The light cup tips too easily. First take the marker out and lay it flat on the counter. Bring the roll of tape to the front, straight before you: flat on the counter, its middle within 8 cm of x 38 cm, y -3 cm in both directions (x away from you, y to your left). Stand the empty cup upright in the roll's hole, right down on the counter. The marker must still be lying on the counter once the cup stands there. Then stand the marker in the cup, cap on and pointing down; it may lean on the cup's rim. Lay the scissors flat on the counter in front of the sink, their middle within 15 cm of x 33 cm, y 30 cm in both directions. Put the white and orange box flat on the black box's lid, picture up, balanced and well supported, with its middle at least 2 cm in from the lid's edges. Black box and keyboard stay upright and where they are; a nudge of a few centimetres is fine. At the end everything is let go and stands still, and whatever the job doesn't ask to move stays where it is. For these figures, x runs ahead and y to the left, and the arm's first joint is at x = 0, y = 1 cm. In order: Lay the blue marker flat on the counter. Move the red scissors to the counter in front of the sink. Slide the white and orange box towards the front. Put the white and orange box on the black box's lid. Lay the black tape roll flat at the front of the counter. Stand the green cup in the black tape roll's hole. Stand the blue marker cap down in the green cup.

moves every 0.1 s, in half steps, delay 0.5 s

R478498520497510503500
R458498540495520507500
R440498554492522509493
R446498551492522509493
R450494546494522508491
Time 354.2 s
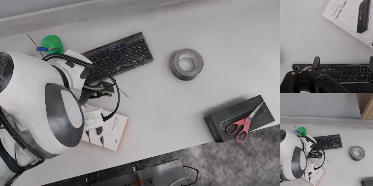C575 R469651285522597514406525478082e483544171

R448492547492522506500
R445496550491522508494
R446496551492522509500
R448496550494522508494
R448494547494522508500
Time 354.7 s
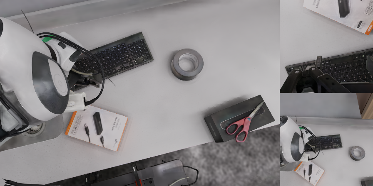C575 R456650296517598505402517495074e480546185

R447494549491522508493
R448494550492522509500
R448494550494522508494
R447494549494522508500
R445494547492522506494
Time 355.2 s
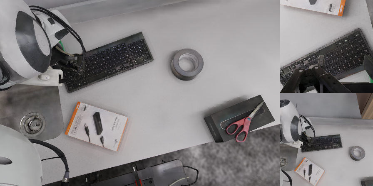C575 R443650308510599496402510515064e476552201

R446496551491522508500
R446496551492522509493
R448494550494522508500
R470494530495512504500
R471496524495510504500
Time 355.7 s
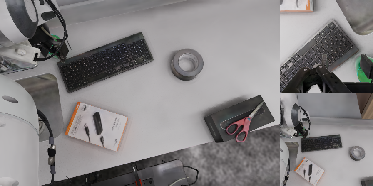C575 R429649321501599489406505535056e471562216

R472498526497514505500
R467502529497514505500
R480504519497508503500
R486506509
R493512503
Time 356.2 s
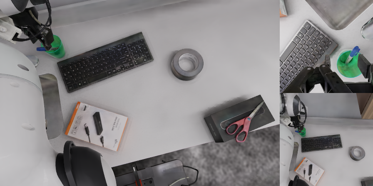C575 R419649330493598484413502549049e466575229

R491518502498502501500
R493518503
R494512502501504502500
R493508503
R493512501
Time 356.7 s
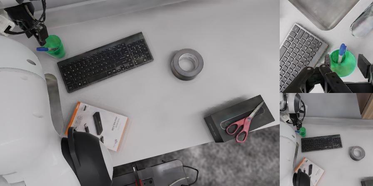C575 R414651334490598482416501554049e464583234

R494510502498502501500
R497506503
hold
hold
hold
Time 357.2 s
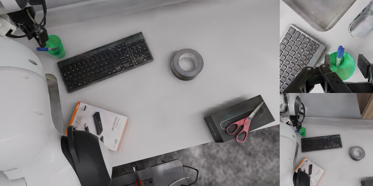C575 R412655335489598482417501556049e464584234

hold
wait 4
R499516496500492500500
R498532488500486500500
R497548490502490499500
R497548493
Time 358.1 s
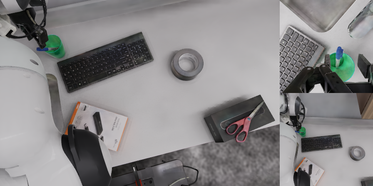C575 R411655335488598482418501557049e463584235

R498536494
R499526496
R500510497500498500460
R502502499500498500460
R500500500500500500460
R500500500500500500464
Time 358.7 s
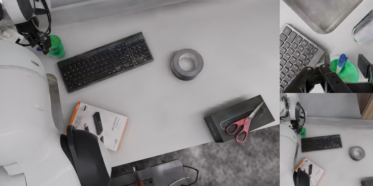C575 R410665332489598481414501551049e463584234

R500502500500500500473
R500502500500500500483
R500502500500500500486
R500502500500500500486
R500502500500500500486
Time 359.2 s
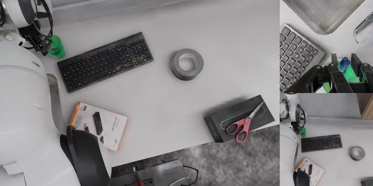C575 R410666332489598481414500551017e463583234

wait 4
R497478493
R490456485
R489434480
R490430482
R496436488
R497434493
R498428494
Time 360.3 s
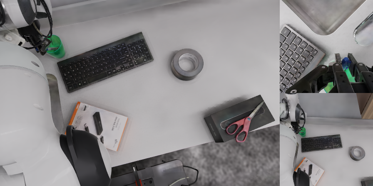C575 R410663331489598481414500551014e463582233

R496428495
R497458497
R497486500
hold
hold
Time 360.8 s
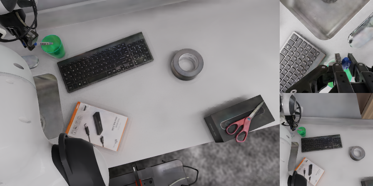C575 R408646328489598482414500551014e463578231

R500490500
R500492497
hold
hold
hold
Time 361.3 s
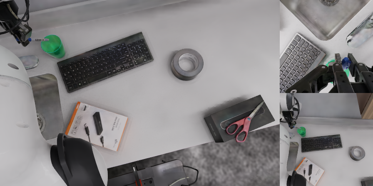C575 R408642328489598481414500551014e463578231

hold
R526510491505512491490
R552522481508524481490
R563530472511526476490
R558530473510526477490
R559530478511526478490
R562528478511526478490
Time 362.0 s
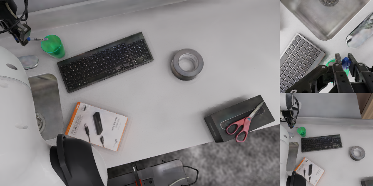C575 R409642328491598482416502554014e464576228

R561526476510526477490
R557528475510526477490
R558528479510524477490
R562526478511524478490
R559524478510526477490
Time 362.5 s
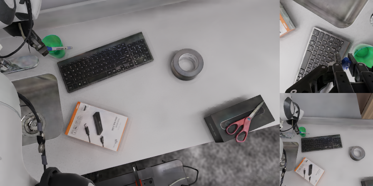C575 R426649322508599491434512574014e466564218

R559526478511526476490
R558526479511526476490
R559526478511526478490
R561524476511526478490
R559524478510524477490
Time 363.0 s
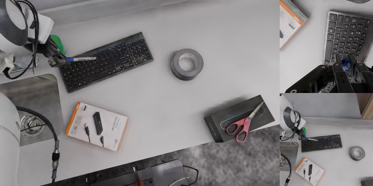C575 R442655315527596494457518589014e467559211

R556524477510524477490
R558524479510526477490
R560526479510526477490
R558526479510526477490
R558526479510526477490
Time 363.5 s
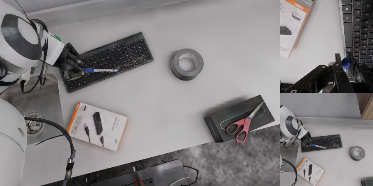C575 R458662309546589493484516597014e468557209

R558524479510526477490
R550534482508522481490
R538540487506516485490
R522530495504510489490
R508528501502504496490
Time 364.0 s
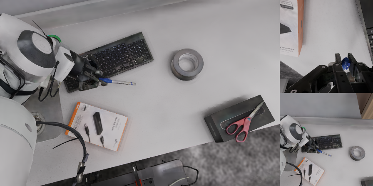C575 R474669302561579487512508599014e466559211

R498526504
R500530503
R501528502
R500522503
R500510503
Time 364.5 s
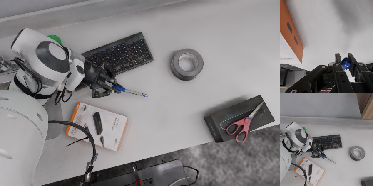C575 R483677299567572481526501597014e464562215

R500510503
R500512503
R500516503
R500518503
R500514503
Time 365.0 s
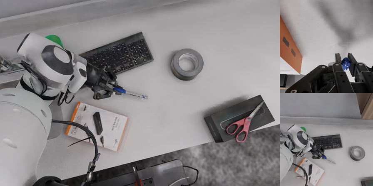C575 R483683299567572481526501597014e463564217

R500508503
hold
hold
hold
hold
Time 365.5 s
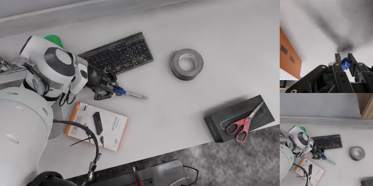C575 R483686299567572481526501597014e463565218

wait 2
R500500500500500497523
R500498500502500499523
R499498498500500500523
R499498498500500500514
R500470497500500500505
R500442500
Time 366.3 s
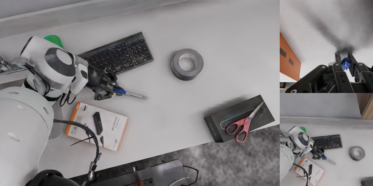C575 R483686299567572482526501597014e463566219

R510426497498496501500
R521434494498494504500
R541460487498488507500
R555470486496482511500
R565482481496480514500
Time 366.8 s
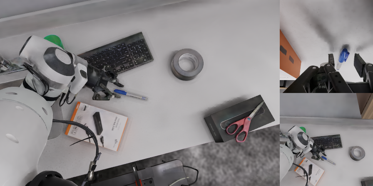C575 R483681299567572482526500597037e464563216

R566488483496480514500
R563490482497480513500
R563492482496480511500
R563490482496480514500
R564490484496480514500
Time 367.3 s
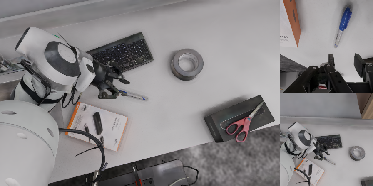C575 R493669297564576487514506599037e472555206

R564490484496480514500
R562490481496480511500
R559490483497480513505
R561490484496480514505
R563490482496480514505
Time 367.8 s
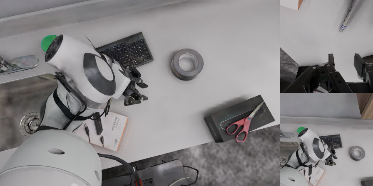C575 R510667293556583494495510599037e482549195

R561490484496480514500
R559490483496480514500
R560490482496482514500
R560490485496482514500
R557492485496480514500
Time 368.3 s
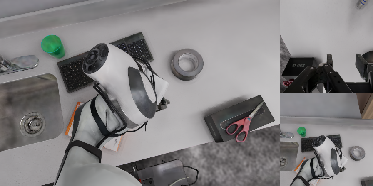C575 R527664289547588500476513596042e489546186

R560490485496480514500
R563488485496480514500
R561488486496480514500
R560490485496480514500
R561490486496480514500
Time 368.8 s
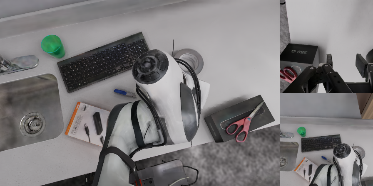C575 R543661284536593503458514590043e494545180

R562490488496480514500
R562490488494480512505
R561490486494482512505
R561490486496482514500
R561488486494480515500
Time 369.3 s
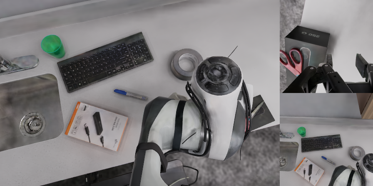C575 R559658280524597505441511580043e497545179

R564488487494480515500
R562488488494480512500
R537494495498488507500
R531498493498492507500
R531500493496488508500
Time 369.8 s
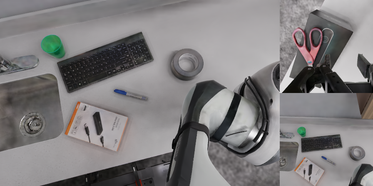C575 R576655276512599503426507567048e498547185

R544498490496488508500
R524498498499494506500
R507510502500496503500
R504518499
R509522498
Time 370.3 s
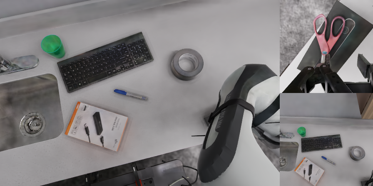C575 R587654273504600501418502557048e500550194

R508516501501498502500
R506512501
R507512499
R506514501498498501500
R504512502
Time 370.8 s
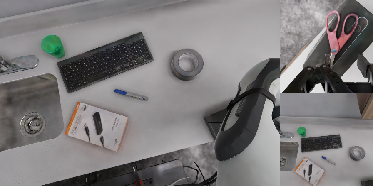C575 R591656272501600500416501554048e502552200

R504506499
R501500502
R500498500
hold
hold
